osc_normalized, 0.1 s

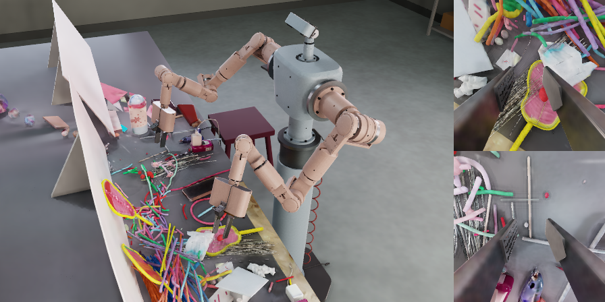R 541 -360 62, 21 7 -98, 31 -95 0, 40. L 482 342 97, 37 30 -88, 51 -86 -7, 40. Camera 870 1475 1268, -28 -78 -56, -94 34 0

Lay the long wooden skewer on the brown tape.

[0.000, 0.000, 0.000, 0.000, 0.000, 0.000, 0.02, 0.000, 0.074, 0.019, 0.019, 0.054, -0.034, 0.04]
